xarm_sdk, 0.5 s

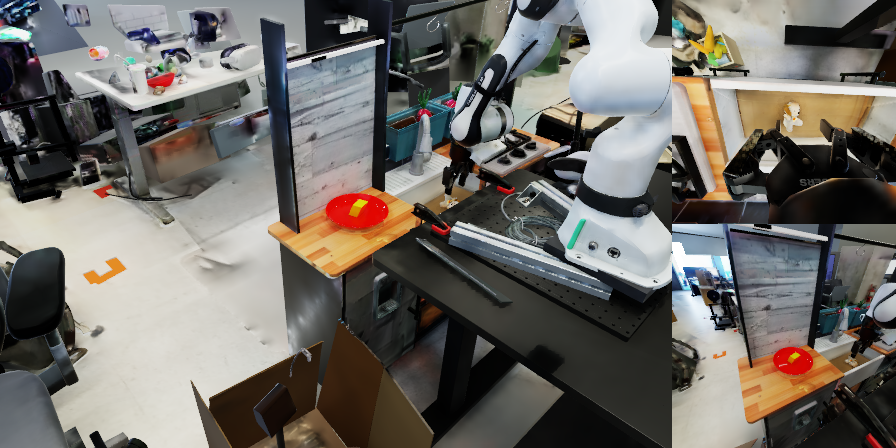R 532 -245 -7, 5 1 -100, -10 99 0, 71. Camera -324 948 832, 64 -52 -57, -64 -77 0
arm.set_servo_cartesian([531.6, -244.6, -6.7, 179.9, 2.9, -174.3])
arm.set_gripper_position(686)

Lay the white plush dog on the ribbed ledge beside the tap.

arm.set_servo_cartesian([531.0, -250.7, -24.4, 180.0, 1.5, -174.4])
arm.set_gripper_position(681)
